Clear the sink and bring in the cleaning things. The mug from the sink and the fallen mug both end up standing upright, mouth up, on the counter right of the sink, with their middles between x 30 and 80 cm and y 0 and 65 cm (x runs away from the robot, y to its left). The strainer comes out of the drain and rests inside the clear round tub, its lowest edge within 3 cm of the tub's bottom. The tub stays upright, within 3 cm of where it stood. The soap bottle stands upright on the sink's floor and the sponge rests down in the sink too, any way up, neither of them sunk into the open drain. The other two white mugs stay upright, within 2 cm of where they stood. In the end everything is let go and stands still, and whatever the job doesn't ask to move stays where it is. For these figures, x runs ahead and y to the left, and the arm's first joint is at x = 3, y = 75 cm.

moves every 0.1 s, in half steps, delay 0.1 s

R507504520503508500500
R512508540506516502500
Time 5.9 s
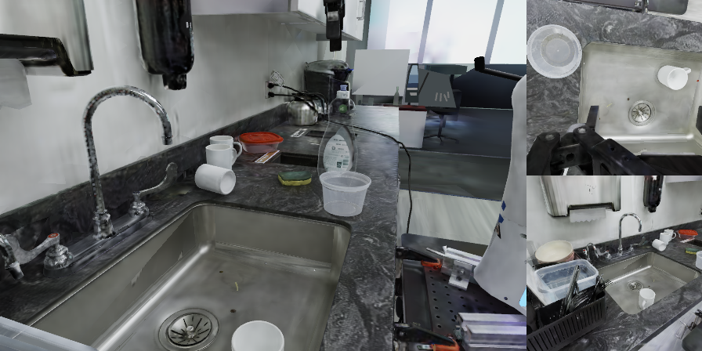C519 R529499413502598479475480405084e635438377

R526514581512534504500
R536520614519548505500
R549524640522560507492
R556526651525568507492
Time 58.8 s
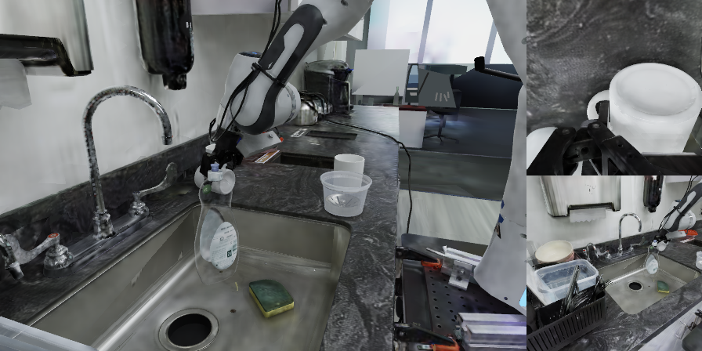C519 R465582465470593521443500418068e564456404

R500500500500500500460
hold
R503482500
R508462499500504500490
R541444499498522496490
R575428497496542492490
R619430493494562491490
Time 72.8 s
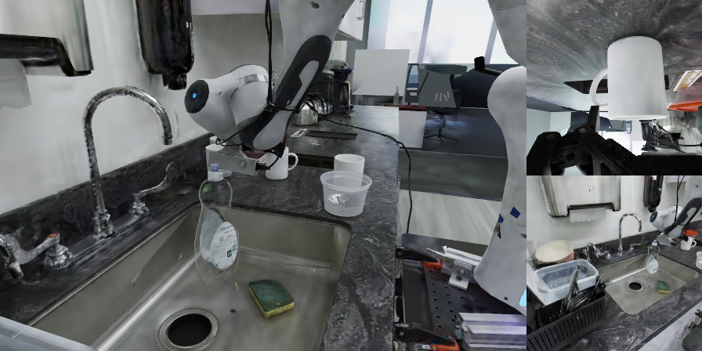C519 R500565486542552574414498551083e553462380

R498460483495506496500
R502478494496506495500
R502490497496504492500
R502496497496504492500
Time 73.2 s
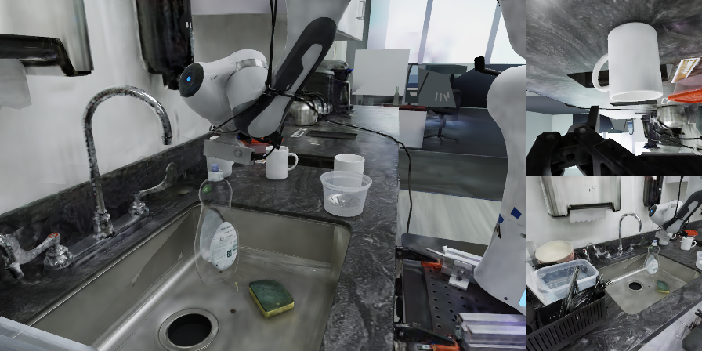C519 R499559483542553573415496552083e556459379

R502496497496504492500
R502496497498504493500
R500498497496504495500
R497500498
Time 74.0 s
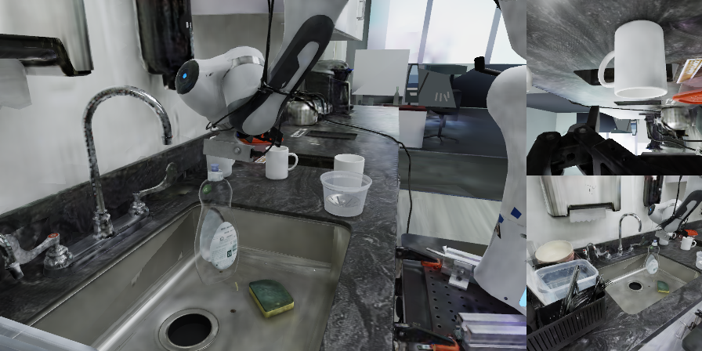C519 R499558482545553571416500553083e556459379

R499504504
hold
hold
hold
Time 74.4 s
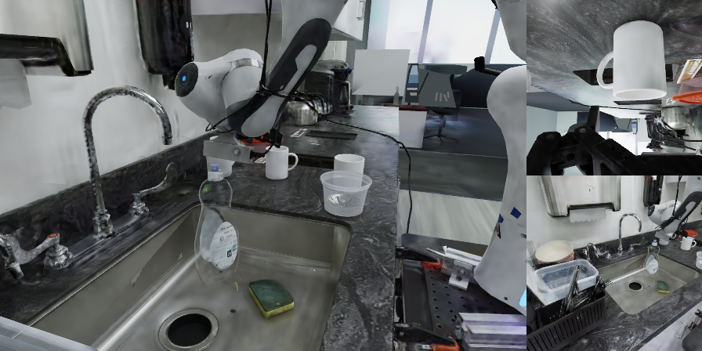C519 R499559483546553571416500554083e555460380

hold
hold
hold
hold
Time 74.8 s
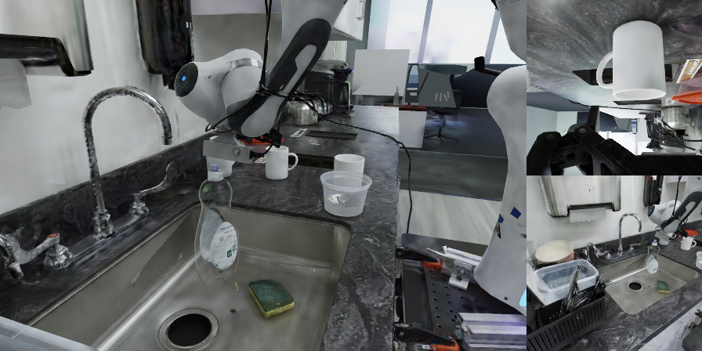C519 R499559483546553572416500554083e555460380

hold
hold
hold
hold
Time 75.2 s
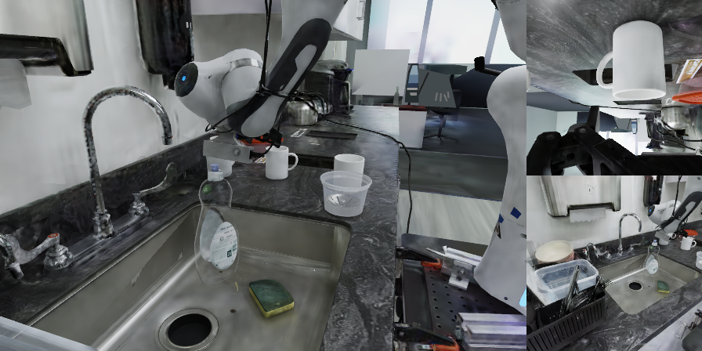C519 R499559483546553572416500554083e555460380

hold
hold
hold
hold
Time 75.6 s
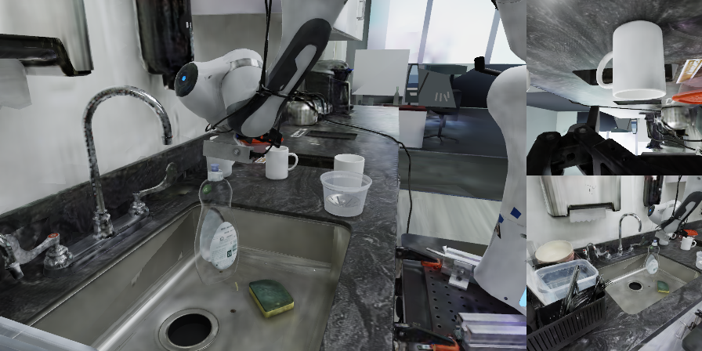C519 R499559483546553572416500554083e555460380

done
